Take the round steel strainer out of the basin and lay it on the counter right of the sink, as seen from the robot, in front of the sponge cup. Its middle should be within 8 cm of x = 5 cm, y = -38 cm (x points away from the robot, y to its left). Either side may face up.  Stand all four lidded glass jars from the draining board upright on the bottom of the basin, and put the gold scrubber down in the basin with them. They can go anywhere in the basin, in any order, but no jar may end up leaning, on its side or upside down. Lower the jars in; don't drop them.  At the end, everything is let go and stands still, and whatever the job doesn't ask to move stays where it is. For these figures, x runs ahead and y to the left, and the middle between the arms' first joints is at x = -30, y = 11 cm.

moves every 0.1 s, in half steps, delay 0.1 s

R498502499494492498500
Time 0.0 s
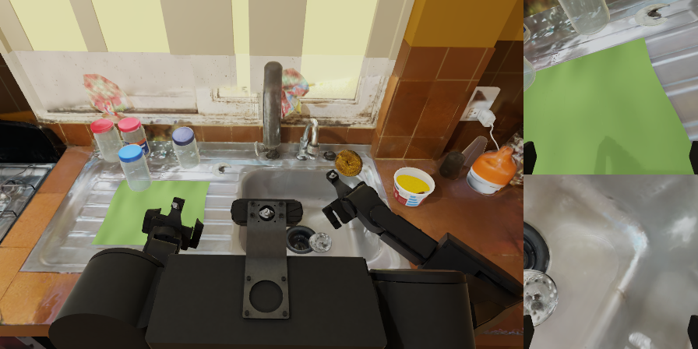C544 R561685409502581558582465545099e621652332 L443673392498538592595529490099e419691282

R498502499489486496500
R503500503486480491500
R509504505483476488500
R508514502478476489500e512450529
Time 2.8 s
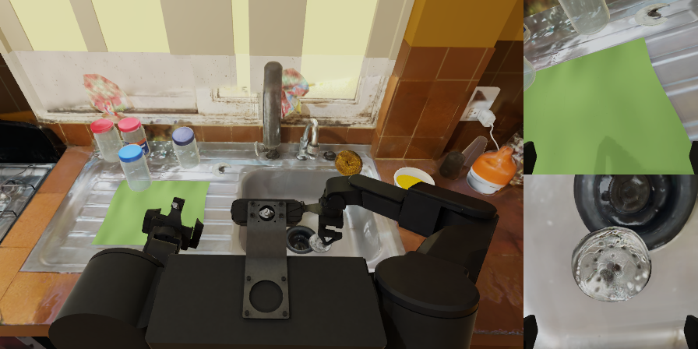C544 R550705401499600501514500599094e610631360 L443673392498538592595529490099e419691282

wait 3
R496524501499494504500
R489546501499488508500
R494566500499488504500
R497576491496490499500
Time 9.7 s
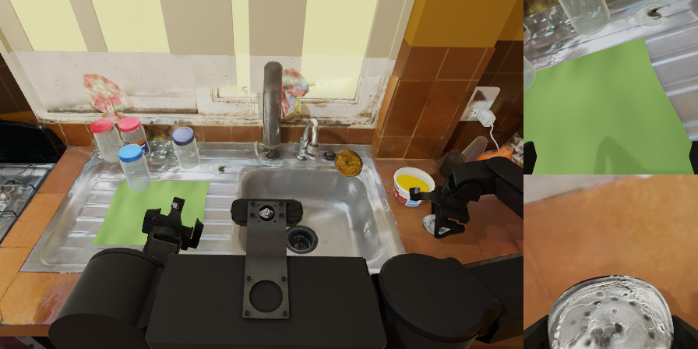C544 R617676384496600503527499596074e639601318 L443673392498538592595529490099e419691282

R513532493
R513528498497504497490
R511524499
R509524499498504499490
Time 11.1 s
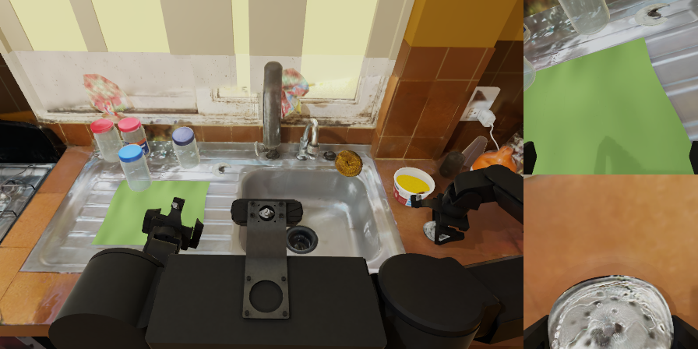C544 R620682383496600503530499596074e639602319 L443673392498538592595529490099e419691282

R501510496
R501508498
R499508497
R498506499
R499506497498500499528
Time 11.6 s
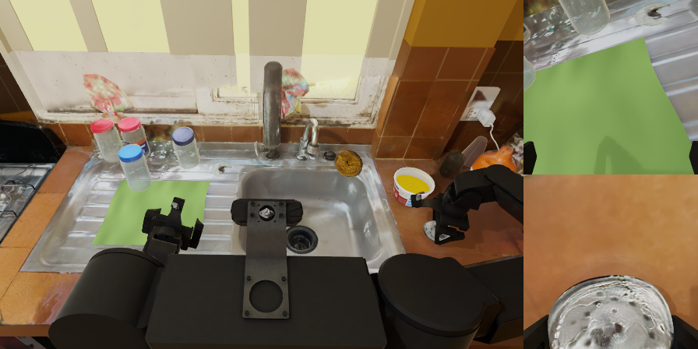C544 R620682384496600503530498595074e639602319 L443673392498538592595529490099e419691282

R499504497498500499528
R497500497498500499522
R497490501
R494464506502502501500
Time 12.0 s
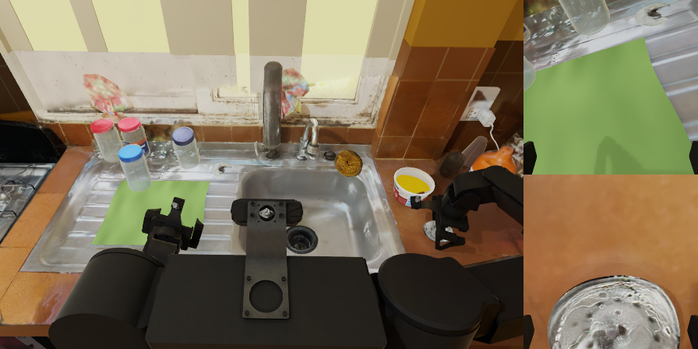C544 R620683383497600501530500595099e638602319 L443673392498538592595529490099e419691282

R493438510501504503500
R485410529507512504500
R479400540510520503500
R472420550511524504500
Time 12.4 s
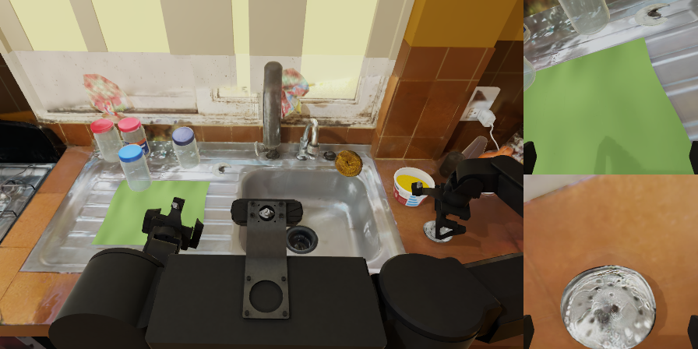C544 R618670387496600502540500592099e638600319 L443673392498538592595529490099e419691282

R460444552513526506500
R464470533507512504500
R459474535507510504500
R460474548508522507500
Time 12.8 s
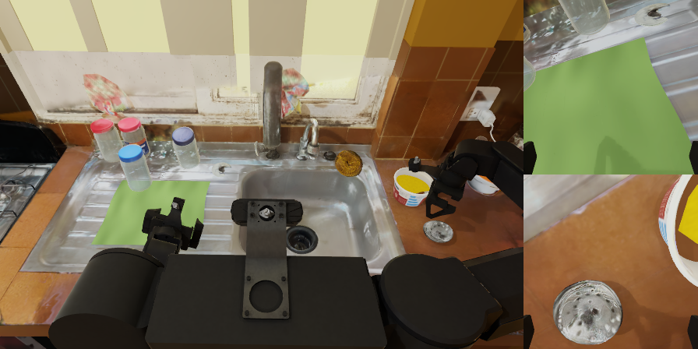C544 R614664395494600508556497583099e637599322 L443673392498538592595529490099e419691282

R450474558510522507500
R446476558510520507500
R448476557510520507500
R448478559512520508500e483488539
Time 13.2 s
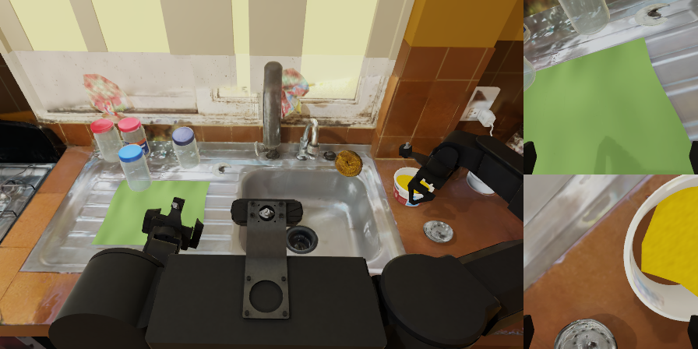C544 R607663406493599513572496569099e635599328 L443673392498538592595529490099e419691282

R446482558510520507500e480488542
R451486554507520504500
R450494553508520507500
R453496554508520507500
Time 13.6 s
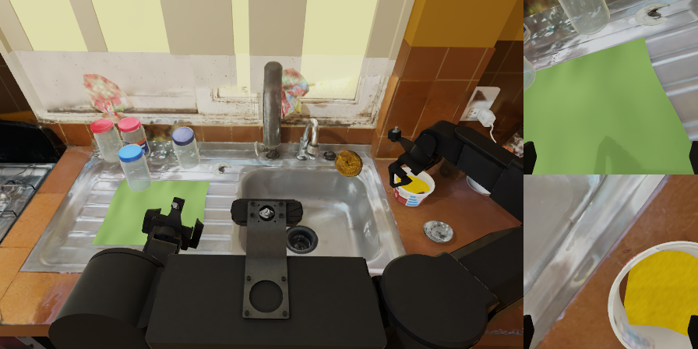C544 R599661419492597522583494555099e631599337 L443673392498538592595529490099e419691282

R454500553506520506500
R456504553505522506500
R457502556506522506500
R458500558508522507500
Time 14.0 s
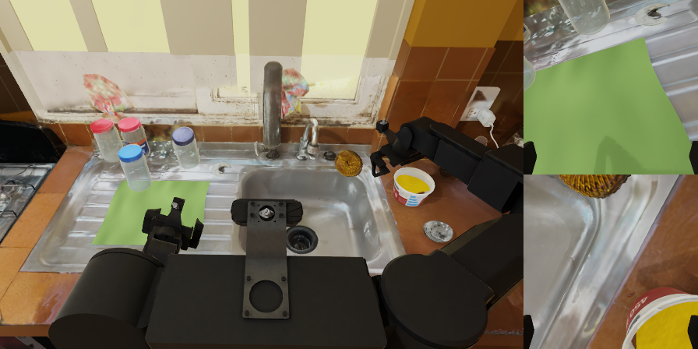C544 R591664429493596527591495541099e626600346 L443673392498538592595529490099e419691282

R458500558506522508500
R462502553506520508500
R474498536505512504500
R481496527503510503500
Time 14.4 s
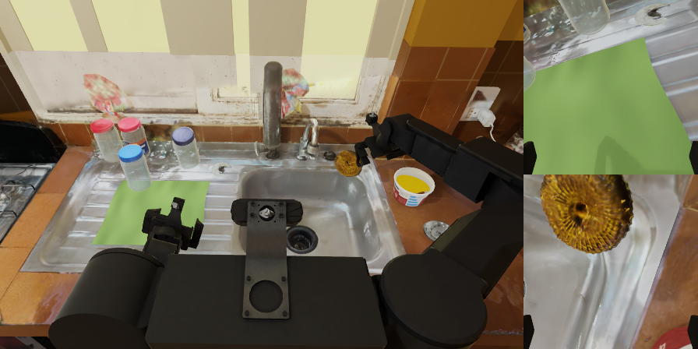C544 R584666439494595531596497528099e620602354 L443673392498538592595529490099e419691282

R487496529505512504500
R480496529505510506500
R478496522503508505500
R487492521503508503500
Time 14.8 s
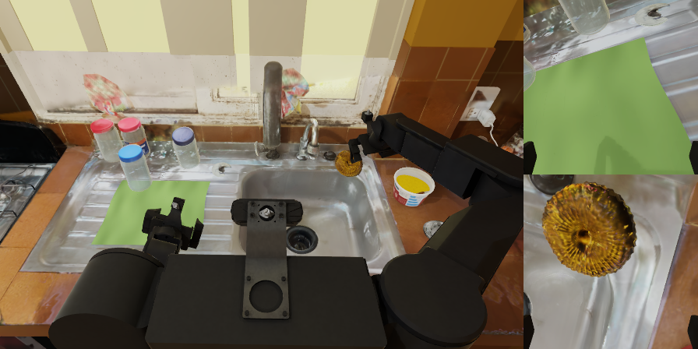C544 R581667443496594533598497521099e616604358 L443673392498538592595529490099e419691282

R490492518503506503500
R489492515503506505500
R488494513503506505500
R489494515503504503500
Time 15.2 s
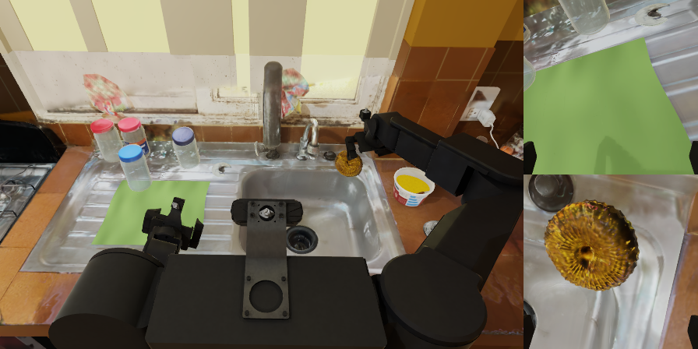C544 R580667446496594534599498516099e614604361 L443673392498538592595529490099e419691282

R489492513
R493490508
R496490505
R499490504
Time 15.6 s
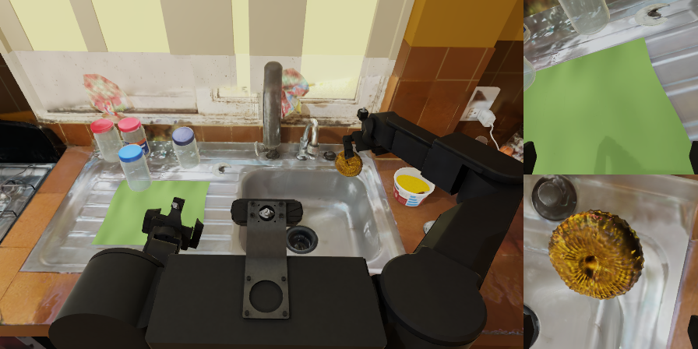C544 R579668447496594535599498516099e613605362 L443673392498538592595529490099e419691282

R499490504
R497490501
R497490501
R497490501
R497492501
R497494501
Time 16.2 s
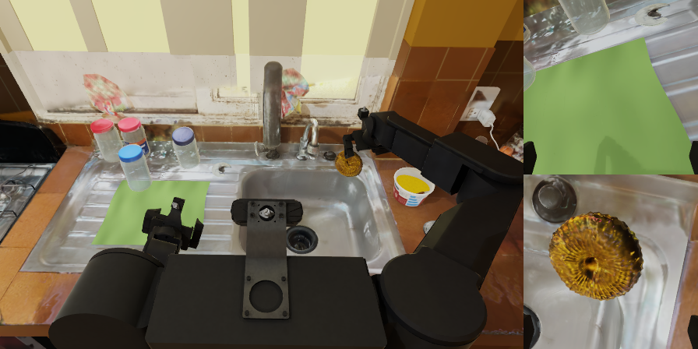C544 R579667448495594535599499516099e612605362 L443673392498538592595529490099e419691282

R498496499
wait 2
R491512510502502501500
R479526521
R471546526502500501500
R473562527
R491566522
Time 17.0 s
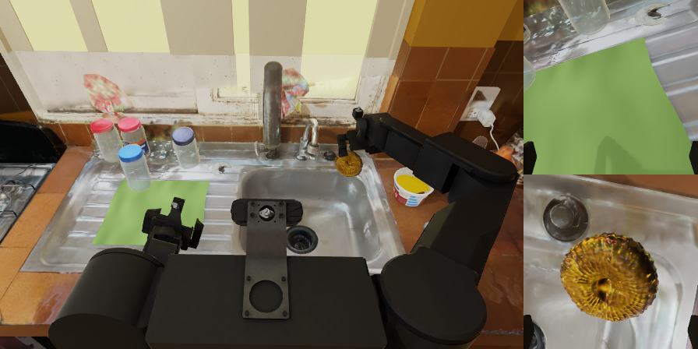C544 R573673452494592538599500516099e608608365 L443673392498538592595529490099e419691282

R503562524496504499500
R506554521496504499500
R505550516497504497500
R503536509
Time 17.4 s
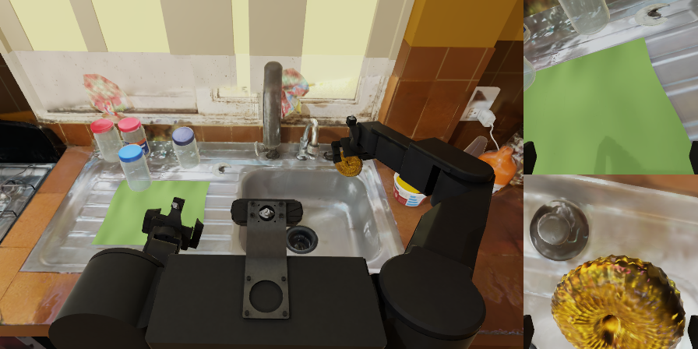C544 R573681457494593537599500515099e603612369 L443673392498538592595529490099e419691282

R503526505
R503518503
R504516501
R501514498
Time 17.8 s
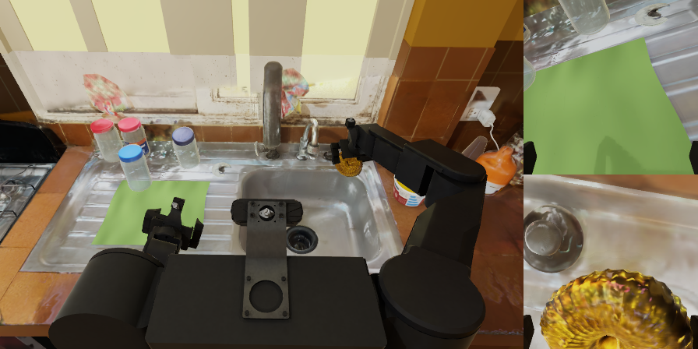C544 R573683458494593537599500514099e602614370 L443673392498538592595529490099e419691282

R499514497
R499512497496500499468
R499512497496500499468
R498508499499500497481
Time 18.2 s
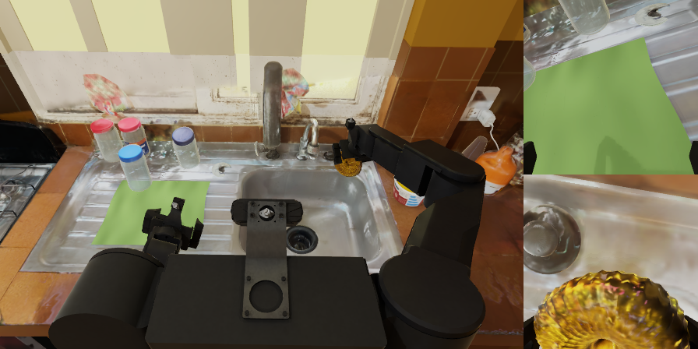C544 R573684458495593537599500514081e601614371 L443673392498538592595529490099e419691282

R501508498498500499487
R501508496498500499487
R503506499498500499487
R501502498
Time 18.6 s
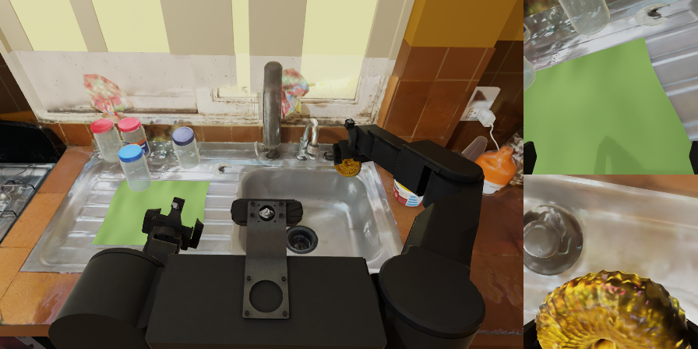C544 R573684458494593536599501514081e601614371 L443673392498538592595529490099e419691282

R503500499
R501484498
R501470498
R499446496
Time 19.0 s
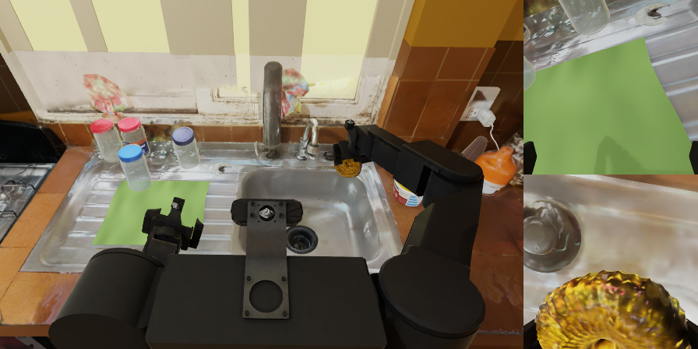C544 R573684457495594534599500513081e601613371 L443673392498538592595529490099e419691282

R496426492
R499436497506498500490
R508462501506500500490e519492487
R504484499e513502492
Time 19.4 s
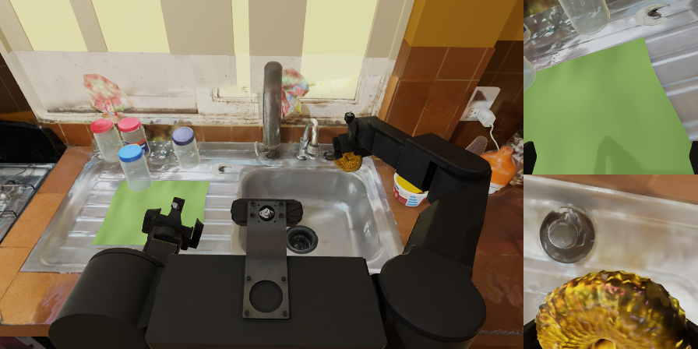C544 R572676456497594535599498514081e602610370 L443673392498538592595529490099e419691282

R503488499
R504488499
R504488499
R506488502
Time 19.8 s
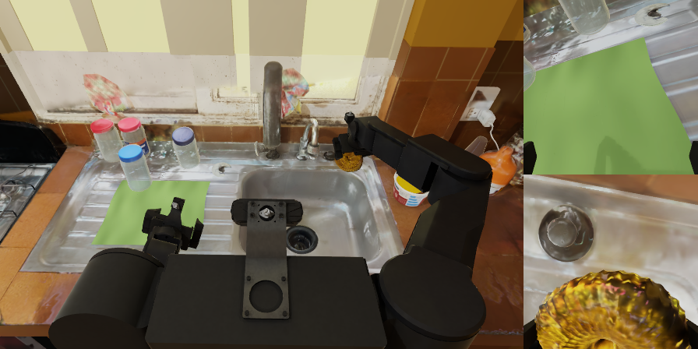C544 R572676456496593535599499514081e603611370 L443673392498538592595529490099e419691282

R504492501
R500494500
R500496500
hold
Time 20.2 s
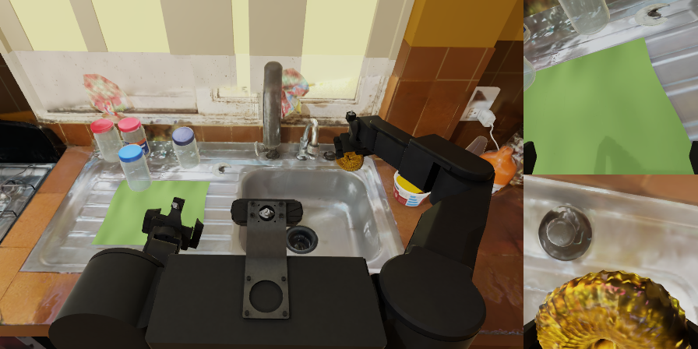C544 R572676456496593536599499514081e604610369 L443673392498538592595529490099e419691282

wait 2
R490496478500502500490
R480494456500506500490
R462494440500504500490
R452496434499504502490
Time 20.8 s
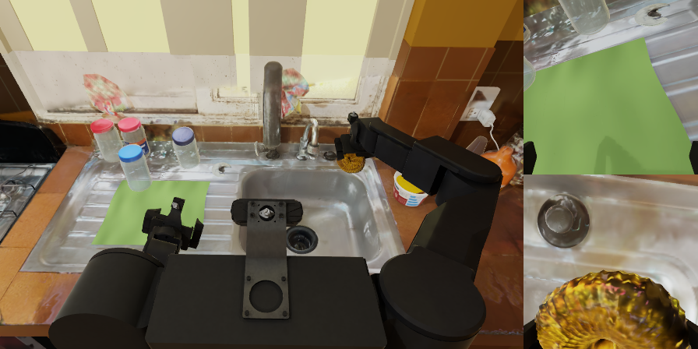C544 R572674450499593537600498506081e607610367 L443673392498538592595529490099e419691282

R441508433497504501490
R445516436498508499490
R451542449497504501490
R458560459497500501490
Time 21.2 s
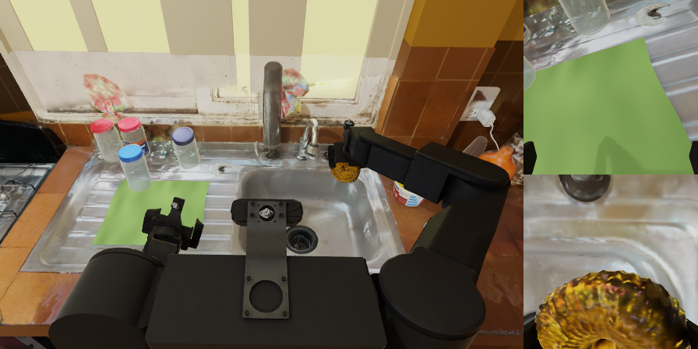C544 R564676439501593537600499499081e609613365 L443673392498538592595529490099e419691282

R472576470496502499490
R473576479496500501490
R473576487e480558504
R476578490498500499490e478560503
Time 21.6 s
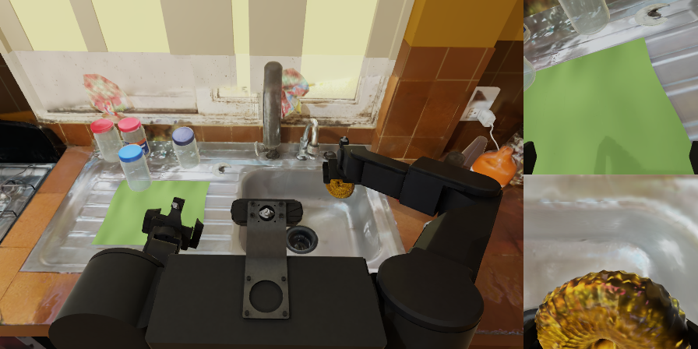C544 R561689434503593536600498498081e608621364 L443673392498538592595529490099e419691282

R485582493
R489580494
R490578497
R489578496497502501490
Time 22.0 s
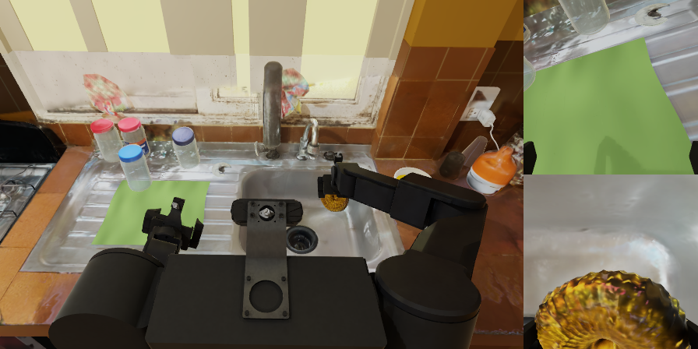C544 R560703433503593536600498497081e605630364 L443673392498538592595529490099e419691282

R490552499
R490548499
R489546503
R488552498
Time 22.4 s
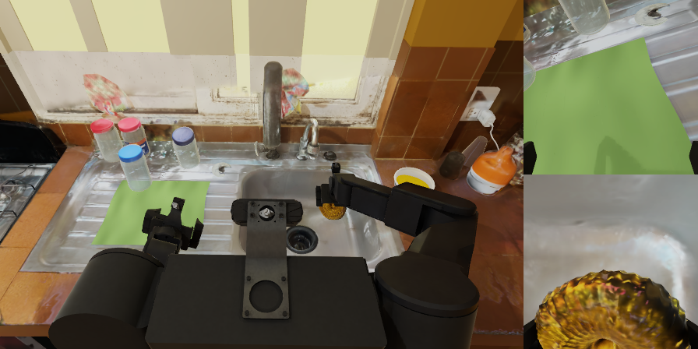C544 R560712433503593536600499496081e603635364 L443673392498538592595529490099e419691282

R490540493
R492530499
R492526504
R490532499
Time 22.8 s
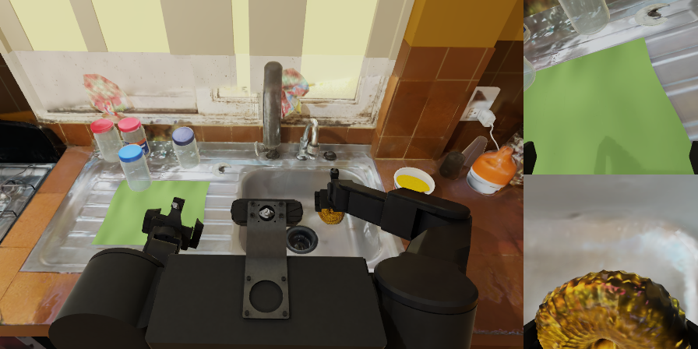C544 R560717433503593536600499496081e602638364 L443673392498538592595529490099e419691282

R489530496498502499490
R488526498
R487524500
R489524501
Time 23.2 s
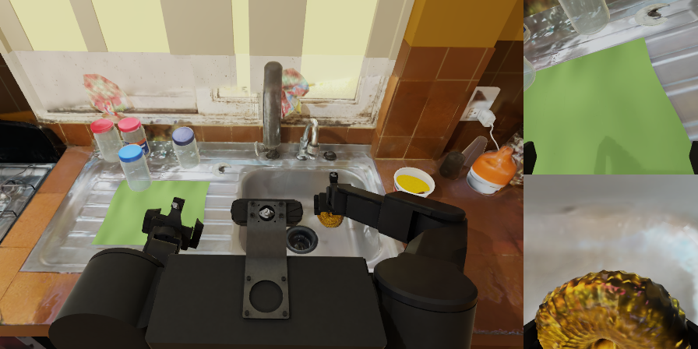C544 R560721432503594535600498495081e600640364 L443673392498538592595529490099e419691282

R490524499
R490520499
R490516497
R489516496
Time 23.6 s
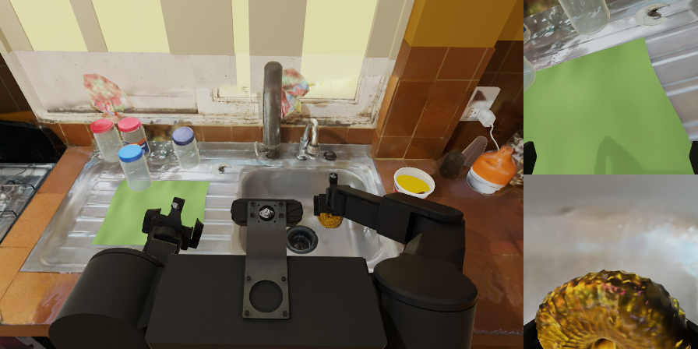C544 R560722433503593536600499495081e600641364 L443673392498538592595529490099e419691282

R489516494
R489516494
R489516494
R492514493
R494512494
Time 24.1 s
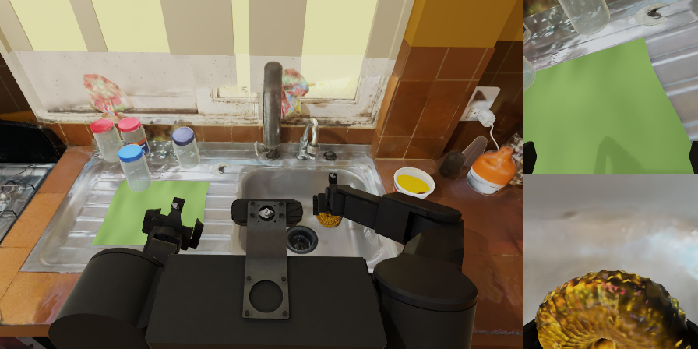C544 R559722433503593536600499494081e599641364 L443673392498538592595529490099e418691282

R496512492
R496512492
R496510492498498499521 L478490495492504498500
R496510492498498499521 L459482489485510495500
R496504492498500499515 L428458490487510502500
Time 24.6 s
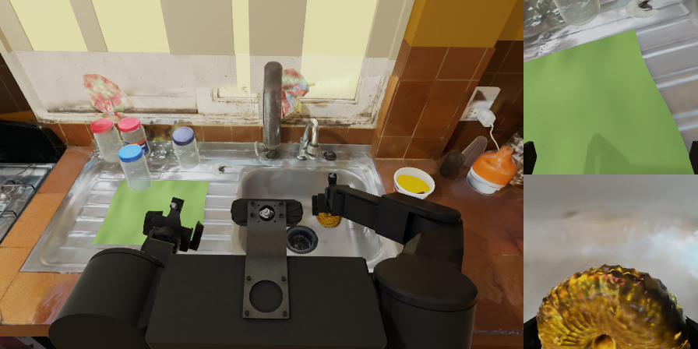C544 R559724432503594535600499495098e599642364 L441675390504546589596523483099e413688282

R499488504 L423448492487512500500
R498464508 L424448495487512500495
R498448508 L422452494485510500495
R494450511504496501500 L448468500491504501500
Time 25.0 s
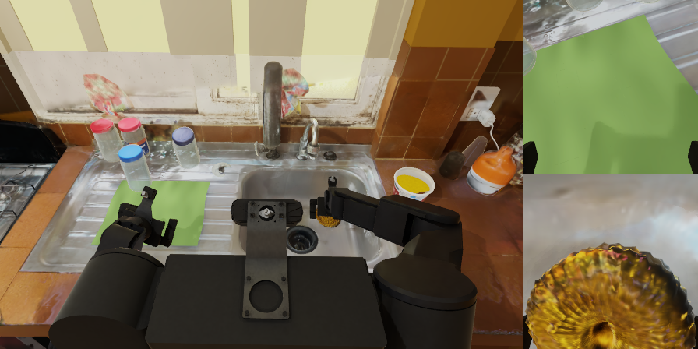C544 R558723431503594533600498494099e599641364 L429666387517557581594515469094e395678284

R500430513506498502500 L441472507489502501500
R513416506 L442470505480508491500
R512392510506498500500 L410450520480502498495
R507382513506498500500 L411442530479500493495
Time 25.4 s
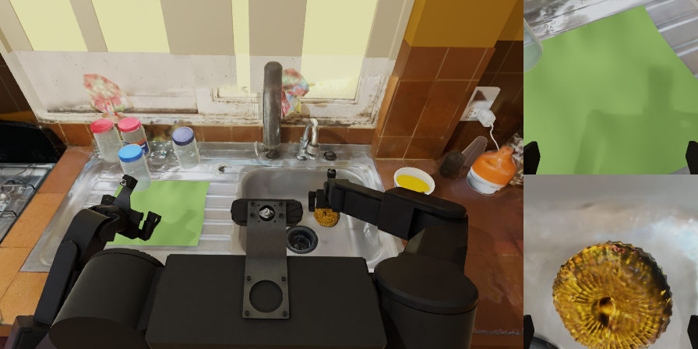C544 R558711431503594533600499493099e602635365 L419660387524566571592507462092e382665288

R505386506504496499500 L433444546481494488500e424398549
R507388504506496500500 L443444562485488489500e429392557
R520398502506498500500e536450486 L471462560487488496500
R531406501 L493470561494484492500
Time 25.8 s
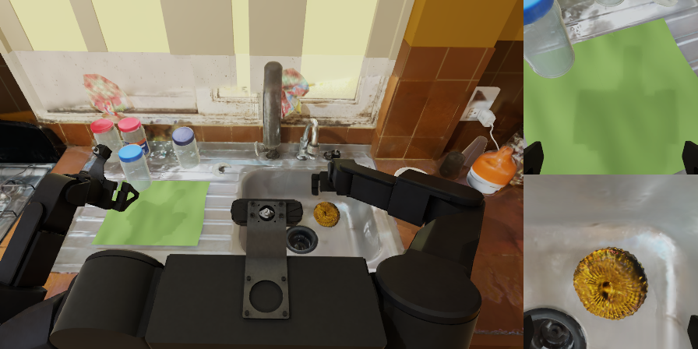C544 R558693431503594533600498495099e606626365 L409648397526571566595495468090e370649298

R529426503 L509486545496490492500e485462548
R538422506508500501500 L514486549497494495500e484454550
R547424502506498502500 L507488550493494502500
R544438501 L504482545500494500500
